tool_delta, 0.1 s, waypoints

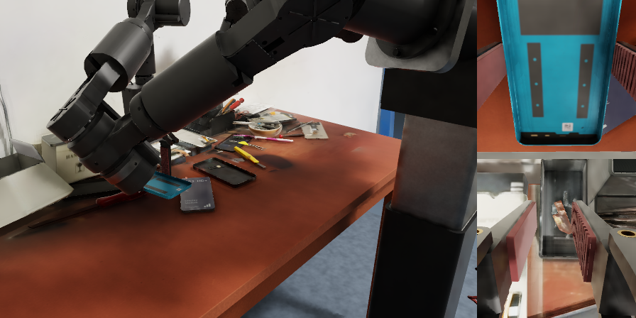R -129 399 1286, -35 88 31, 66 0 75, 28. L -186 418 849, 0 100 0, 56 0 83, 77. Camera 478, 0 40 92, 100 0 0

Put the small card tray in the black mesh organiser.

R499500500501500500502 L501498501499499499498
